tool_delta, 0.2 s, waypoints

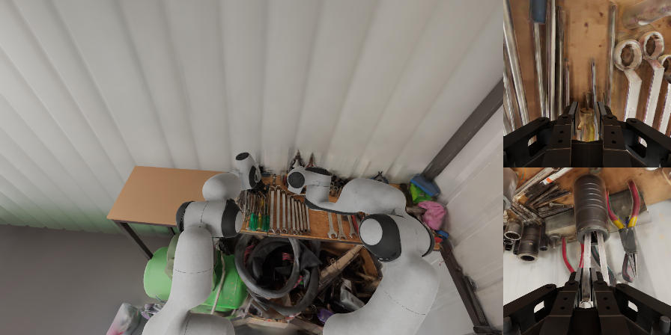R 286 961 814, 30 66 69, -90 -4 43, 8. L 70 1118 769, 33 94 -5, 94 -33 -10, 22. Camera 1146, 1 75 66, 100 -1 0

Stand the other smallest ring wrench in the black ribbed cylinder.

R511507519498499499492 L497496507500501500499
